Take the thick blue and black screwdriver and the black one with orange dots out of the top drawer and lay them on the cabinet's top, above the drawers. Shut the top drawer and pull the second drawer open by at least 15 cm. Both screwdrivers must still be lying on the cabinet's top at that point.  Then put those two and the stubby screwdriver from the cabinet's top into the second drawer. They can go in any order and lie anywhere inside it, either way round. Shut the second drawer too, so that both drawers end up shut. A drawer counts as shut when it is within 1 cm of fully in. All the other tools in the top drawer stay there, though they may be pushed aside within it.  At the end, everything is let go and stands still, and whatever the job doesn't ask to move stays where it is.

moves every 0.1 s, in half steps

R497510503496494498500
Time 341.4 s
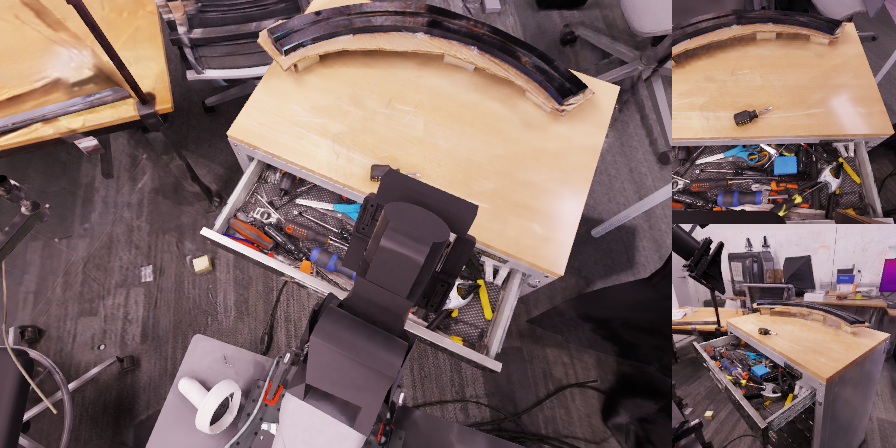C569 R521638290535567566589498455075

R494520504493488497500
R490542509484476496500
R484564513477466493500
R477584519470456494495
R472592521467450495495
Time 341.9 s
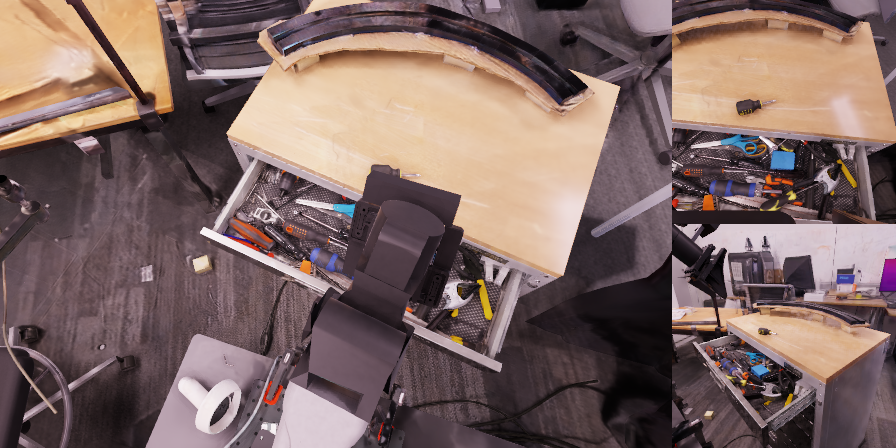C569 R520643291530570565594490467069

R473594524465446495500
R475600524464446494500
R473600524463446496500
R474598522463446496500
R473596519463446496495
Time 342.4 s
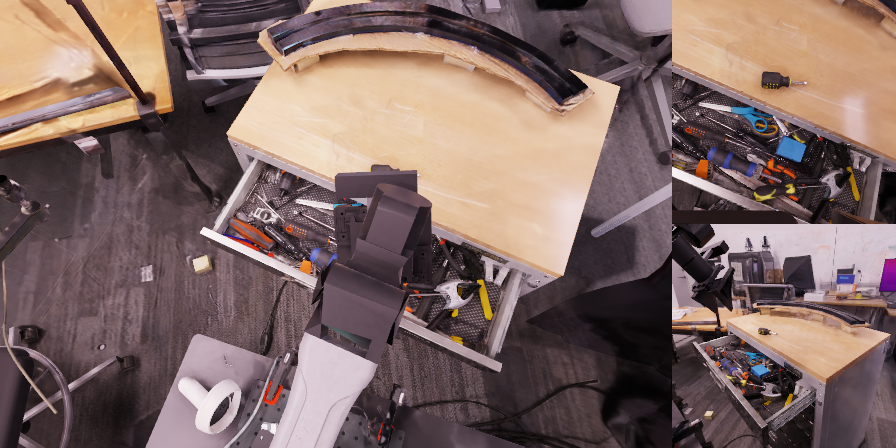C569 R518655295517579559598481497068

R471598514463446496495
R470600509460446497500
R470602505460446497500
R471602503458446498500
R468602498456446497500
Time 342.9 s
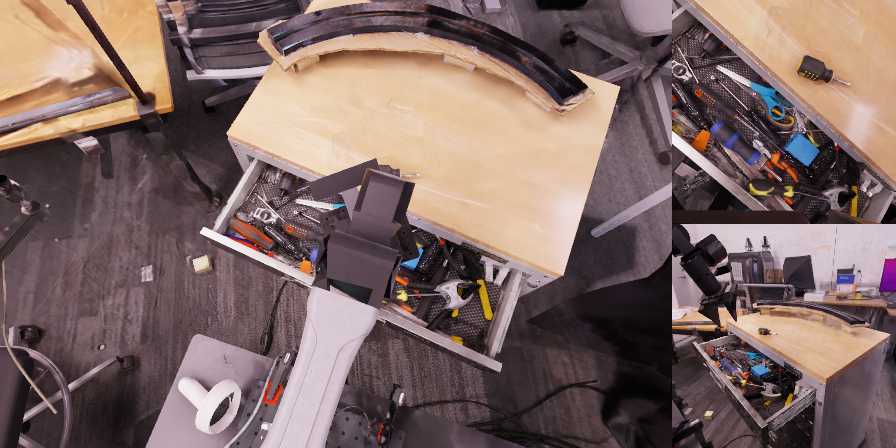C569 R515665300508586550594476525064

R467602495456446497494
R468600493456448497494
R469598492456448497500
R470600488454448496500
R473598487455448494500
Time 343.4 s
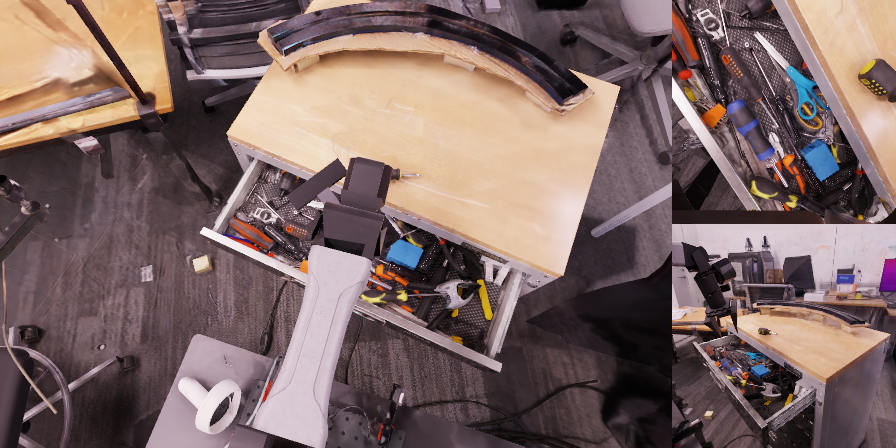C569 R511680304499594533579480558058

R475596488455450493500
R477594486455450493495
R482590486458452492495
R490570483464464492500
R492558484469468492500
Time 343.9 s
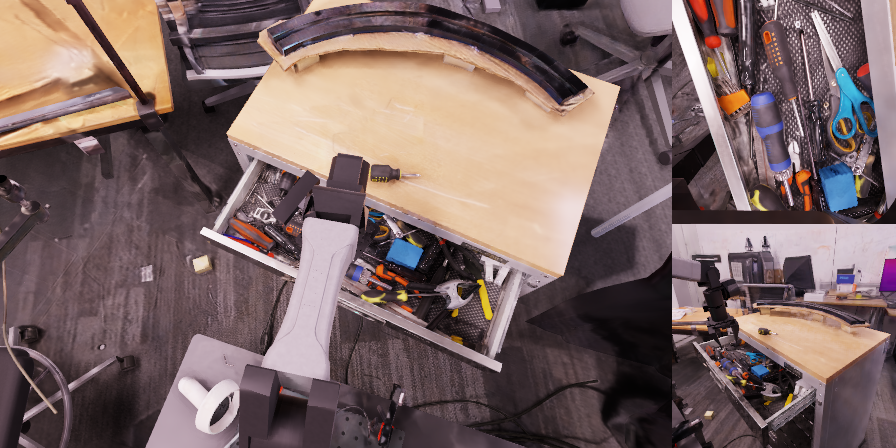C569 R507692306496599517560489579053

R493552484471472492500
R493552484473474493500
R493548484474476496500
R495542485476480495500
R495538485478482495500
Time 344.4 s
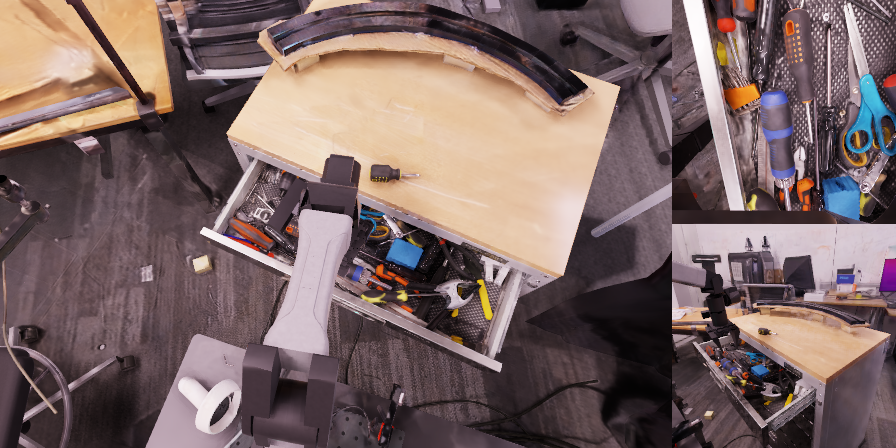C569 R506698306498600509550493586053

R493538484478484495500
R493538484478484495500
R493536484478484495500
R496530483480488496500
R497526481481490499500
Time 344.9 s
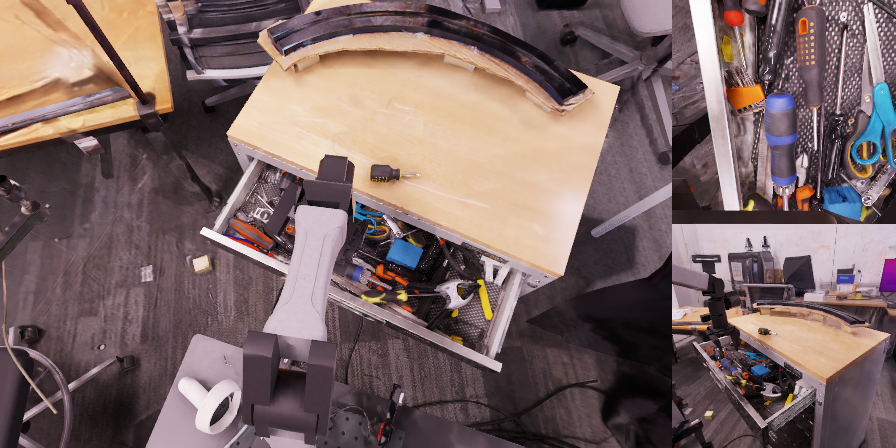C569 R505700307499600505545496589053

R499522482484494498500
R499522482484494498500
R498522480483494500500
R498522480483494500500
R497520481486496498500
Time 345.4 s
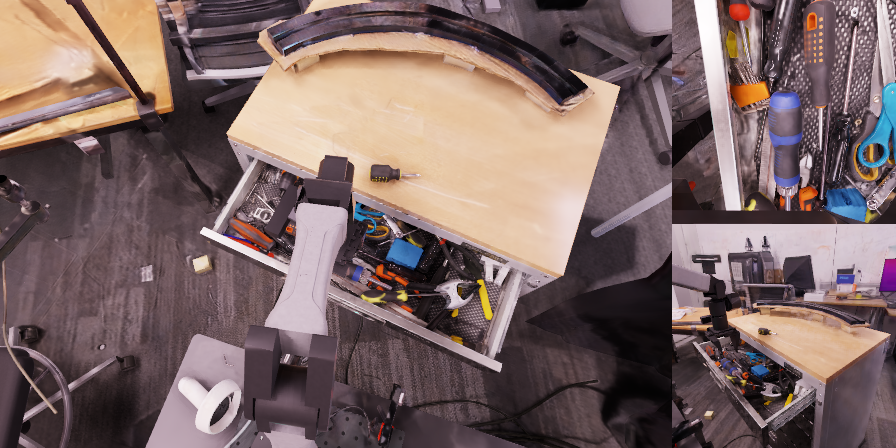C569 R505702306499600502543498590053

R496512488492498499500
R499504493
R500502496
hold
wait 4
R497510501
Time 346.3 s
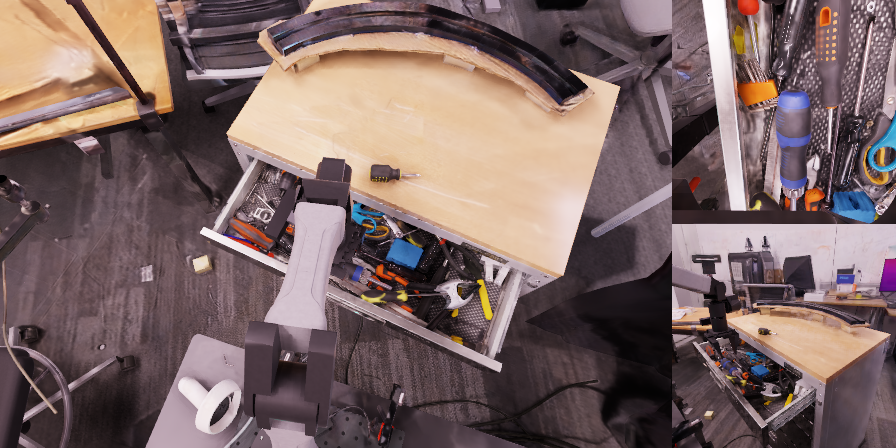C569 R505703305499600498542502591053

R494516509
R489536515
R485556520
R487552521
R492554519
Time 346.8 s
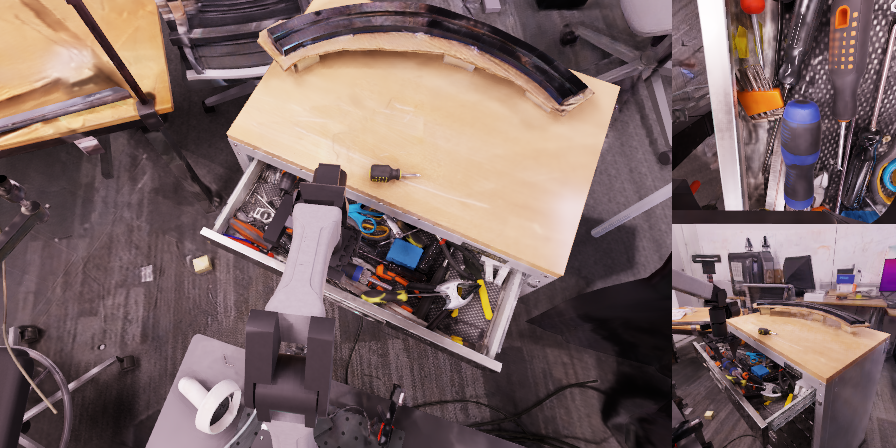C569 R503710304499600495540505591053

R498546521506504500500
R499546519506504500500
R499544519506504500500
R500538517506504500500
R500532517506504500500
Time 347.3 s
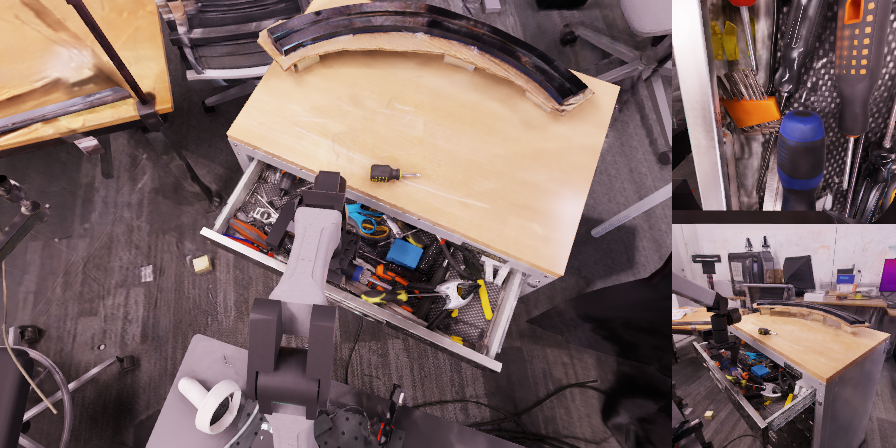C569 R503716305499600495540505591053

R500530517506504500500
R498530514506504500500
R499524513506504500500
R499524513504504500500
R498524514506504500500
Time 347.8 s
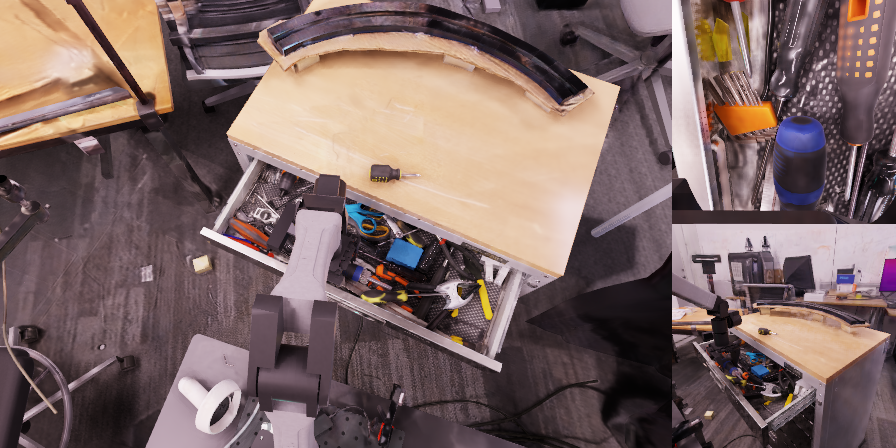C569 R503719305499600496540504592053

R498522514504504500500
R499518513
R499514513
R498512510
R498510510
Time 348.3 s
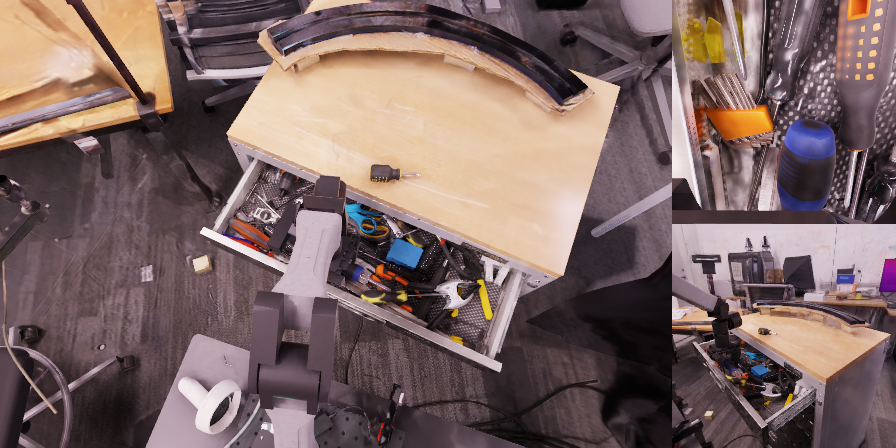C569 R503721306499600497540503591053

R499510508
R499506508
R498504506
R498504504
R498504504
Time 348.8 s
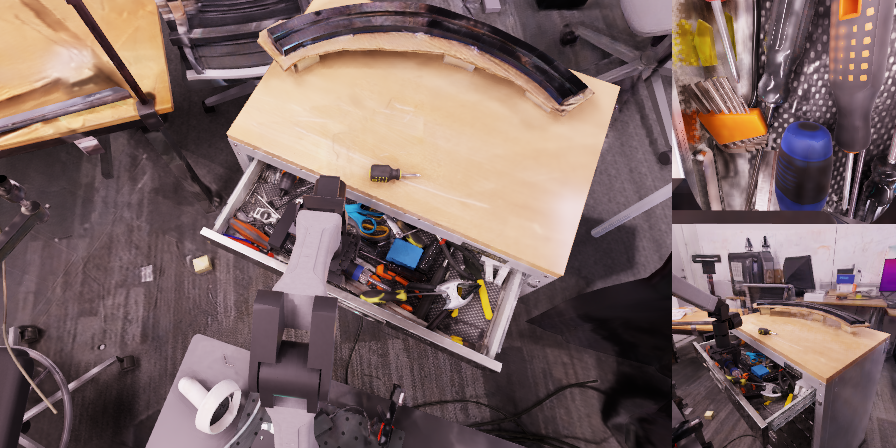C569 R503721306500600498542502591053

R498504504
R498504504
R498502504
R498502504
R498502504
R498502504
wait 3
R501502503502498501461
R499502502502500501461
R496500494497500503475
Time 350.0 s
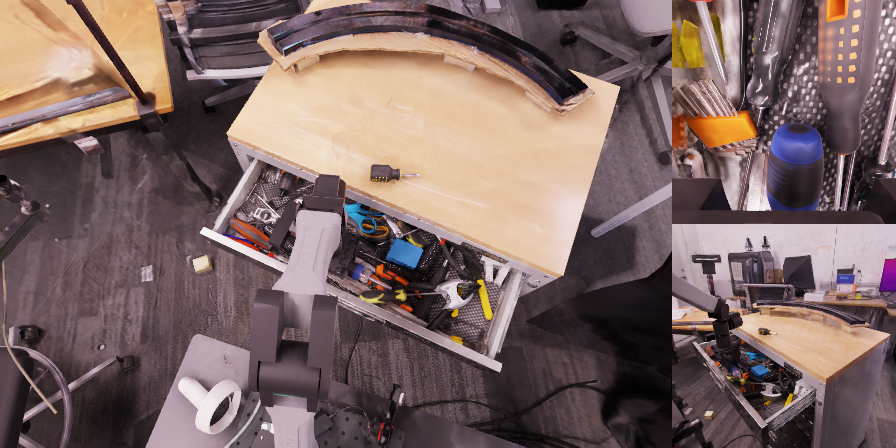C569 R503722308501600500542500591033

R496500490497500503482
R497500490497500503482
R497500490497500503482
R498466506506500502490
R499434519513500501490
R500408517513500501490
R500382515513500501490
R503350510519500497490
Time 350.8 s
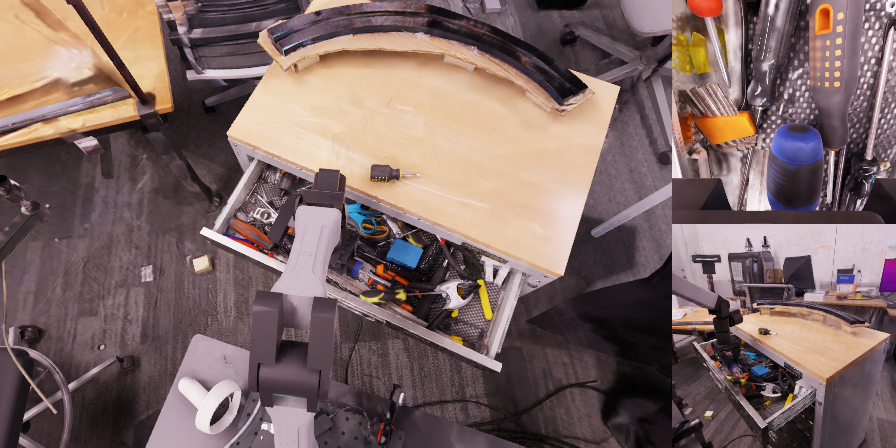C569 R503719309500600500542500591032

R504326502525500491490
R503352497523500492490
R505350493525500486490
R509350489526500485490
R530342491527502481490
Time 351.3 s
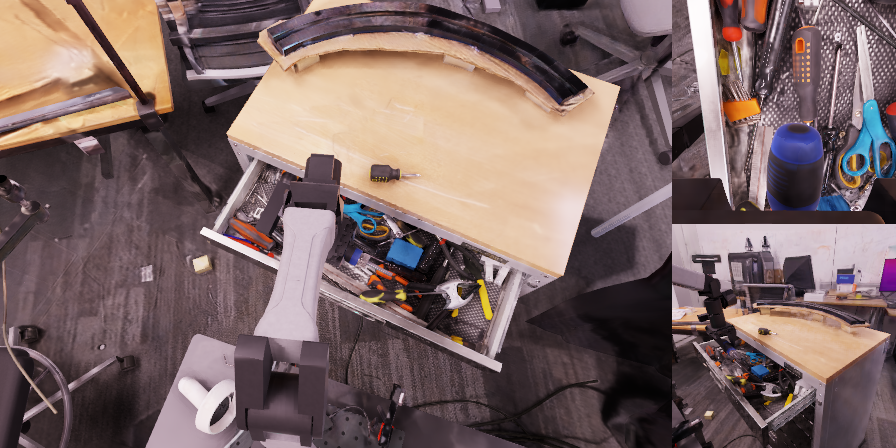C569 R502698310500599511541490591032

R533362494525502482490
R554360500528504479490
R575388502522504479490
R599404506517504479490
R611414509517504479490
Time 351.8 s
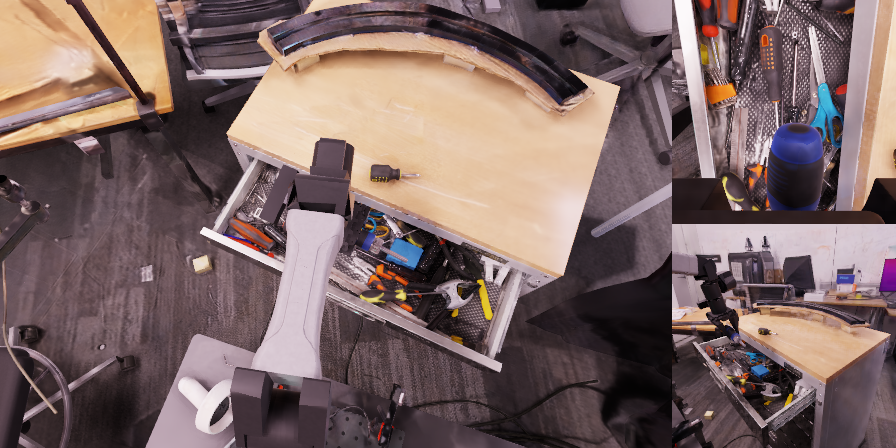C569 R509684313505597523542477588032

R611430513513502479490
R606448515508500481490
R605460519506498485490
R581466509503498486490
R579462507505498487490
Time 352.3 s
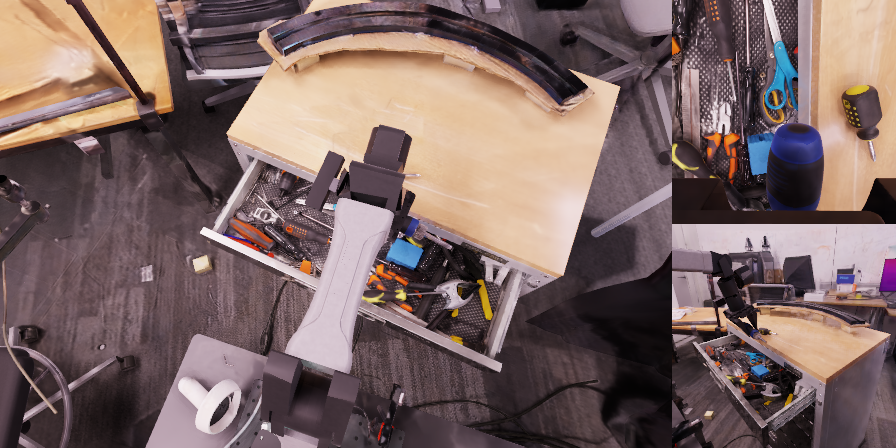C569 R526681318510596528542471586032

R580456511507496488490
R593454521509498489490
R575458513506498490490
R576470509506498491490
R572478510503496493490
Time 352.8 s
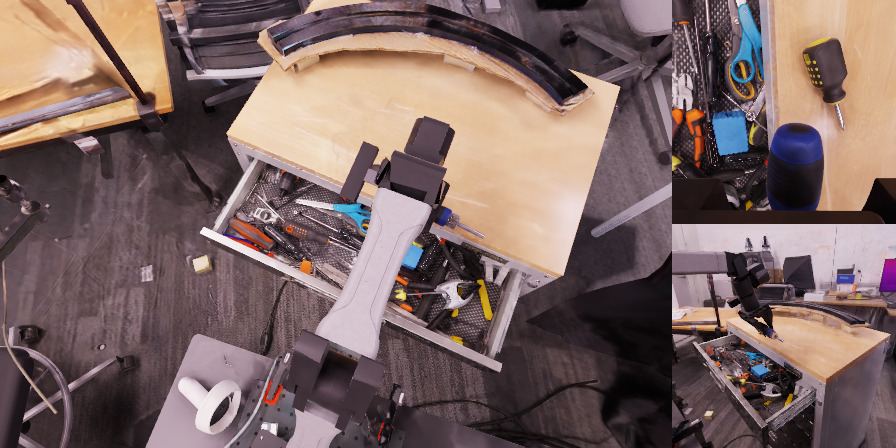C569 R541680323513594531541467585032

R580482520505496493490
R572498519502498494490
R556506510
R538508502
R524500504499498497490
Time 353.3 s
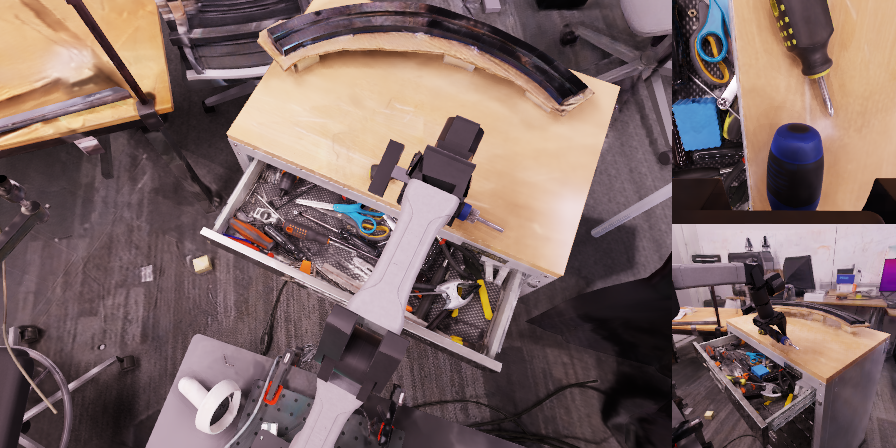C569 R552688328512595529541468585032

R522488505
R520482504502498494490
R518478499502500494490
R520478499503500493490
R519478497502500494490
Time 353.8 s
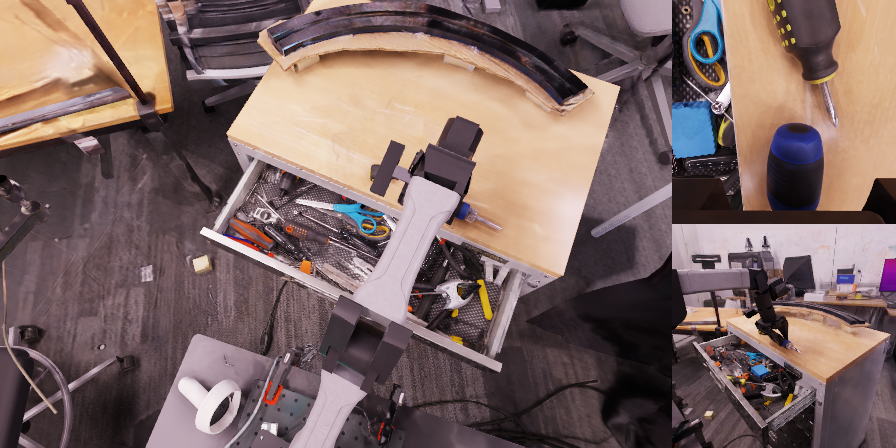C569 R552692330511595529541469586032

R518482499502500494490
R520488499
R518492499
R519490497
R519490497
R519490497
R519490497
R519490497
R516490498
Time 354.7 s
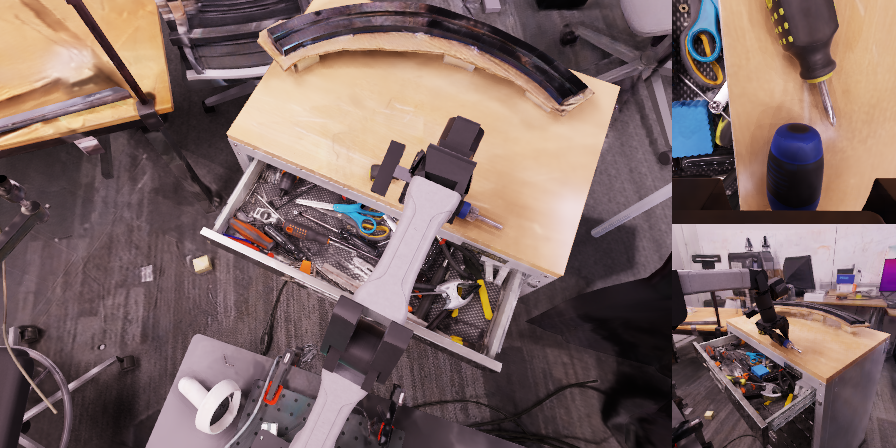C569 R553692330511595529540469586032

R514490497
R512492498
R507492499
R503492499
R503492499
R503492499
R503492499
R503492499
R503492499
R503492499
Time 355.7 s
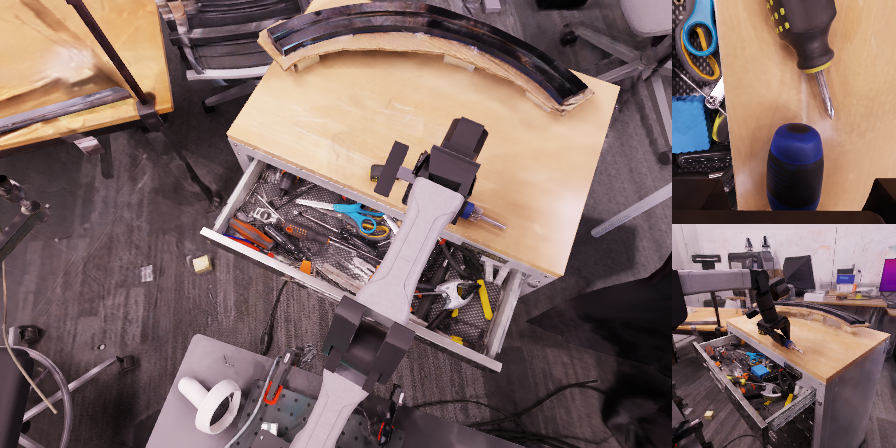C569 R554692330512595529540468586032

R500494500
R500494500
R500494500
R499494502
R499494502
R499494502
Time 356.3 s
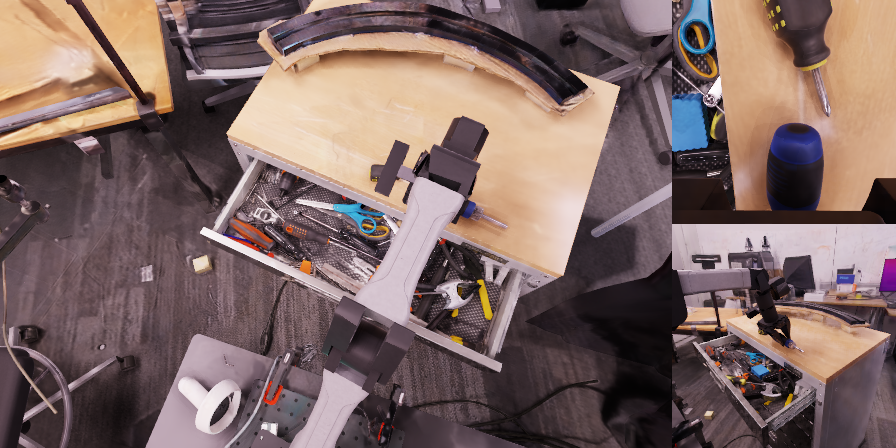C569 R555691330513595530540467586032

R498500499
R497502497
R497502497
R497502497
R497502497
R497502497497500501515
R497502497497500501515
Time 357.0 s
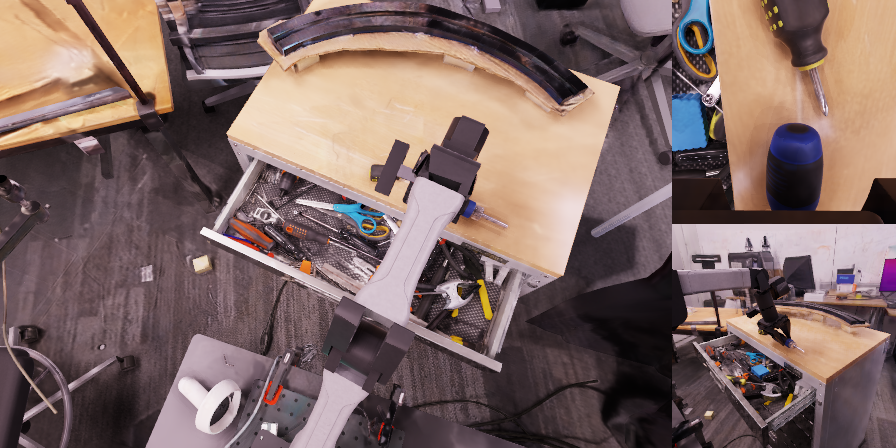C569 R555691330513594530540467586041

R497502497497500501514
R497502497
hold
hold
hold
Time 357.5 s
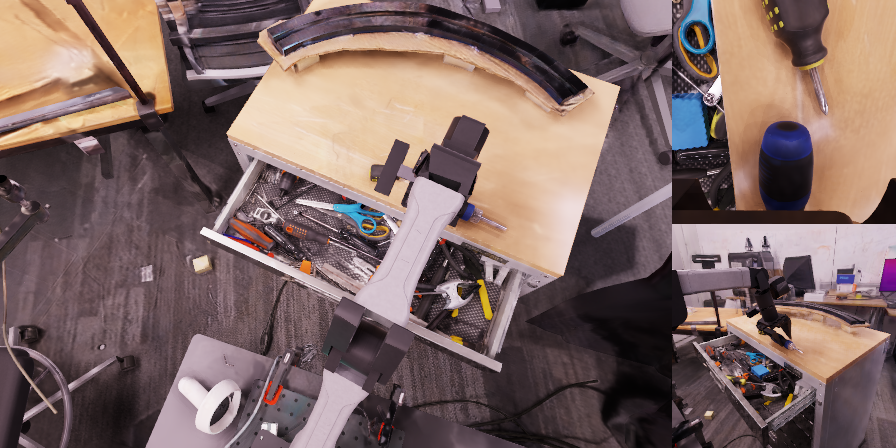C569 R555690330513594530540467586046

R497474497503500499500
R494444493509500495500
R491422485511500494505
R487404479513500495505
R460400475510500496500
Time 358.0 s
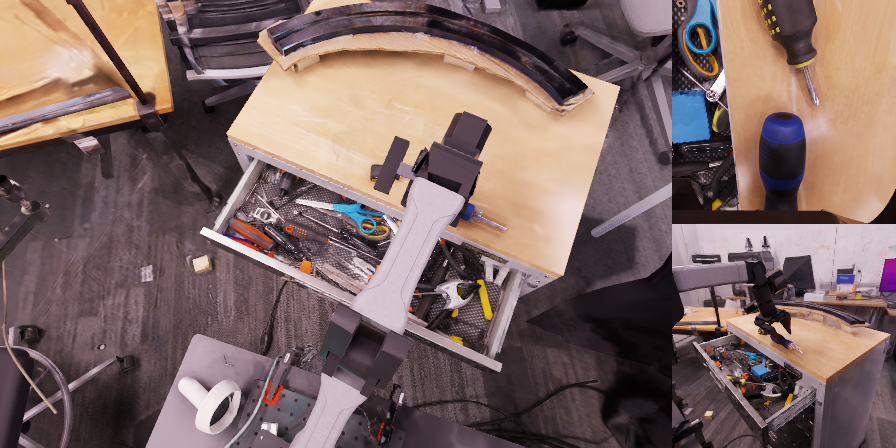C569 R554683329514594532539465585051

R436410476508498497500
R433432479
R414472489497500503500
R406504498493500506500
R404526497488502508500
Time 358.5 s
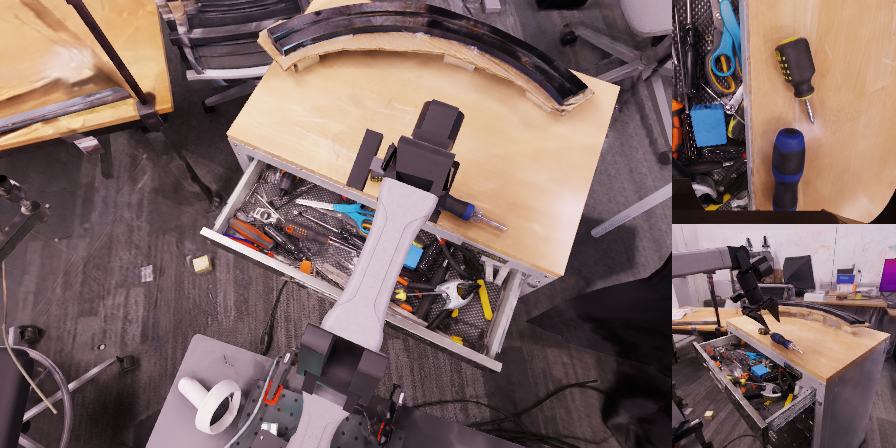C569 R542676328514593533536464586051

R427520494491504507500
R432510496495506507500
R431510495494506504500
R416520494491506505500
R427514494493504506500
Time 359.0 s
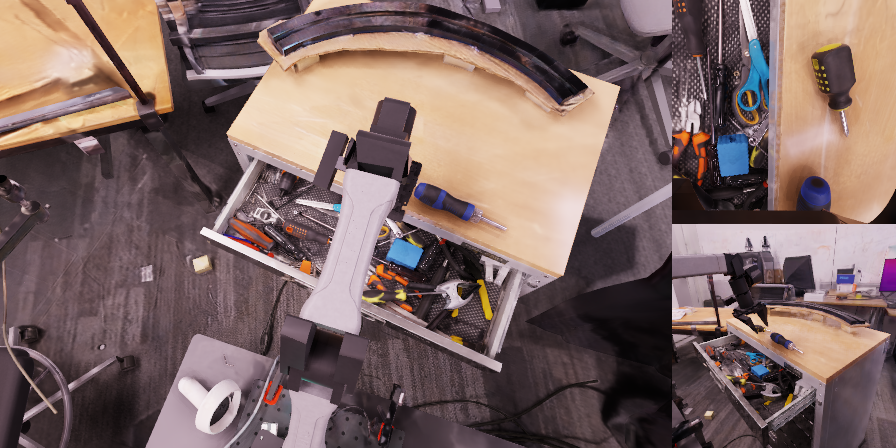C569 R528681329511596526536471589051

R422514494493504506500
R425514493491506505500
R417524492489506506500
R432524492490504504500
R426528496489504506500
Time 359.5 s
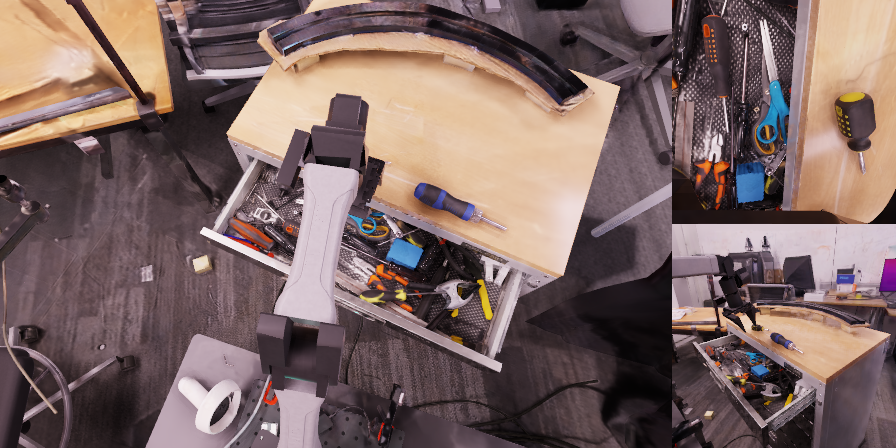C569 R513682330509597523534475591051

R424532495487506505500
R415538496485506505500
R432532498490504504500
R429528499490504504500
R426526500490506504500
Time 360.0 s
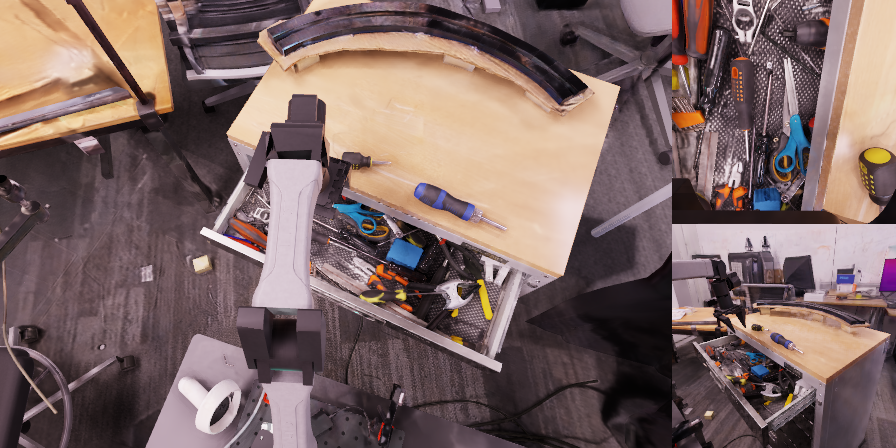C569 R500686331507598518534481592051

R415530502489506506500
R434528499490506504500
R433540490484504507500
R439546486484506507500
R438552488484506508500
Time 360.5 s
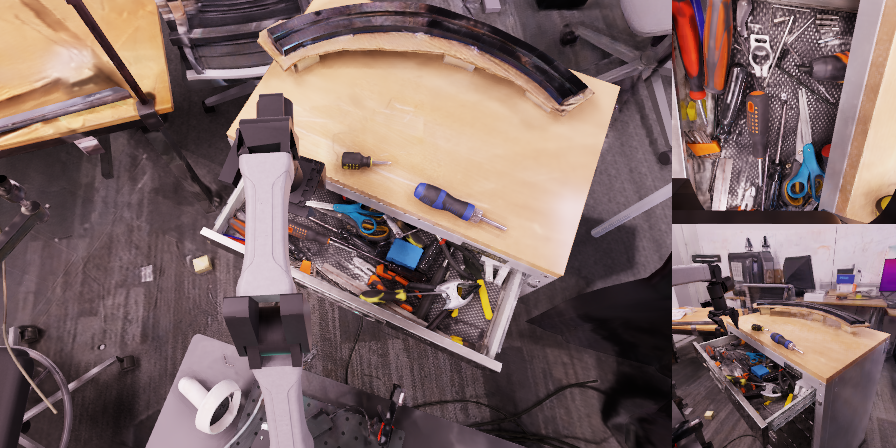C569 R488690331506599512534487593051

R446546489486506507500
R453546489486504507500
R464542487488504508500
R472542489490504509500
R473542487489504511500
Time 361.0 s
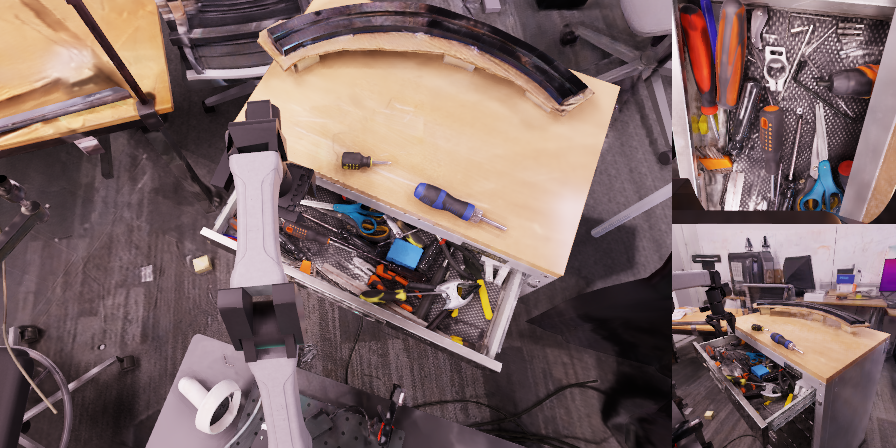C569 R484695330506600506534492594051

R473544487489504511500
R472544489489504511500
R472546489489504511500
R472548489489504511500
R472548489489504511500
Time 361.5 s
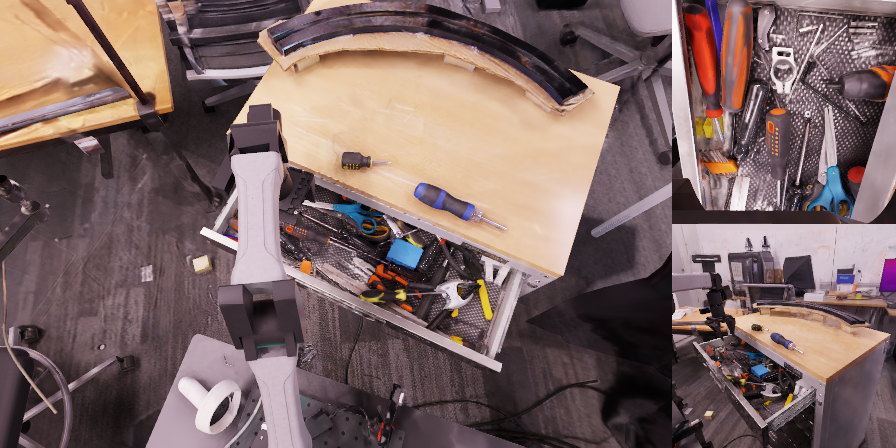C569 R483698329505600503535496594051

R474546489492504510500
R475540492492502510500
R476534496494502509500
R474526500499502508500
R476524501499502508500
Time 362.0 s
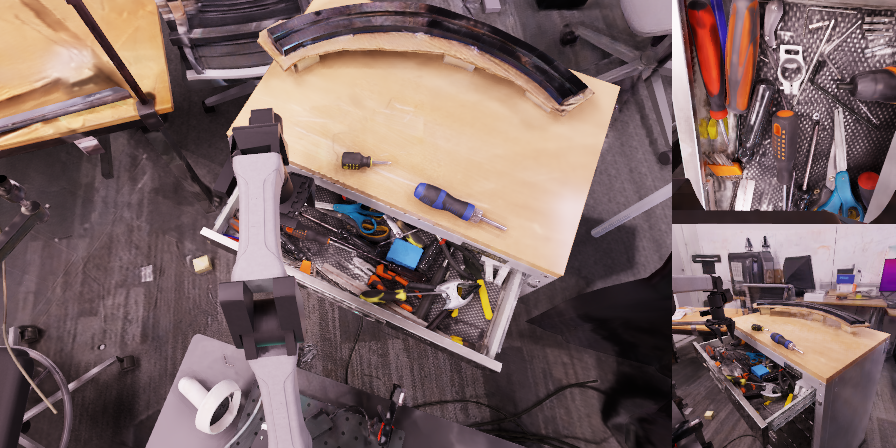C569 R483701328504600499535499594051

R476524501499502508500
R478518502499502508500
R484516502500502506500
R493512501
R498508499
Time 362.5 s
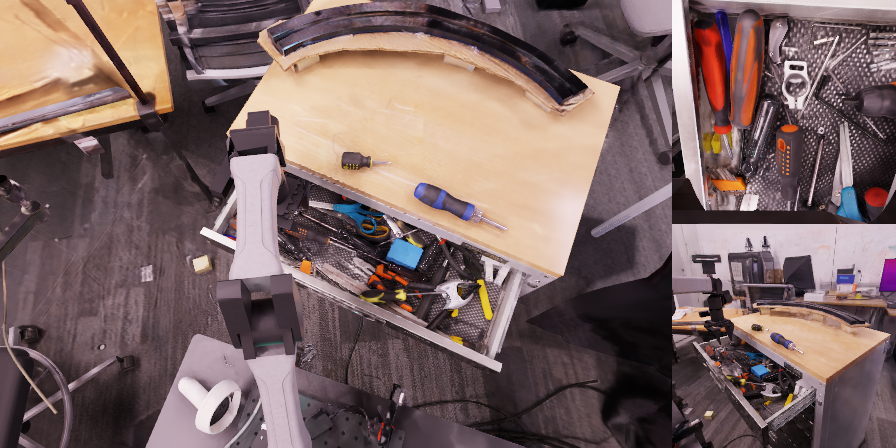C569 R480703328500600499536501593051

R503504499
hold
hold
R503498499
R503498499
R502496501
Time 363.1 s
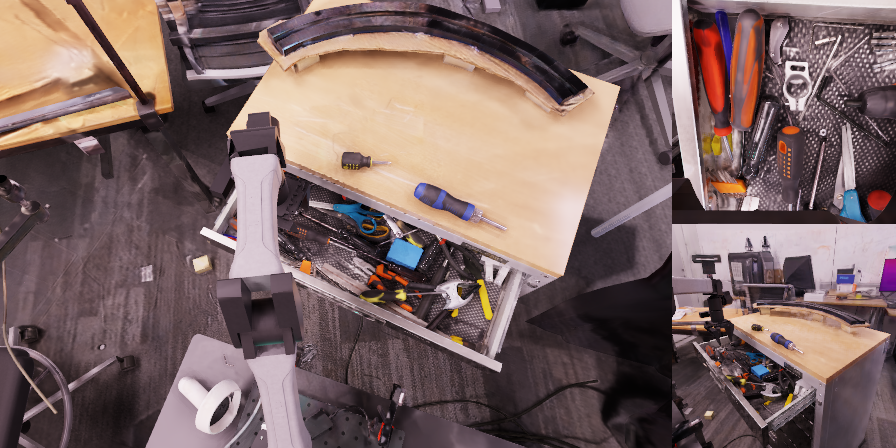C569 R480704328500600499536501593051

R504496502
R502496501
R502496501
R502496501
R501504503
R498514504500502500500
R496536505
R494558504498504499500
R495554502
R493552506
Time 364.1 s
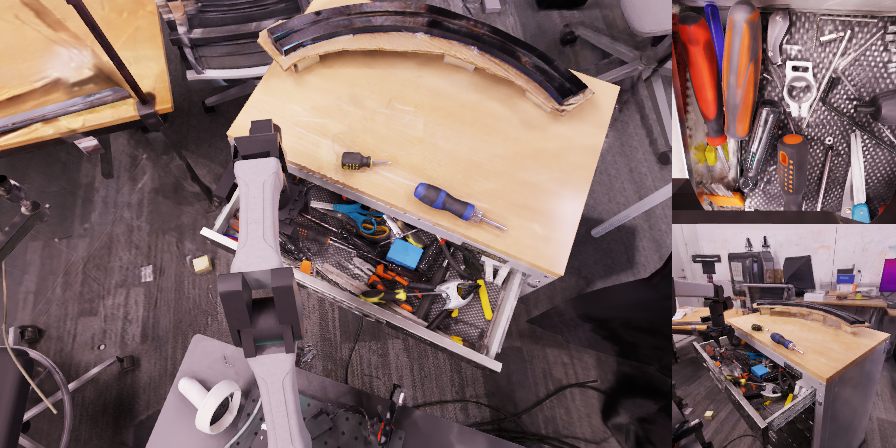C569 R479711327500600497537503593051

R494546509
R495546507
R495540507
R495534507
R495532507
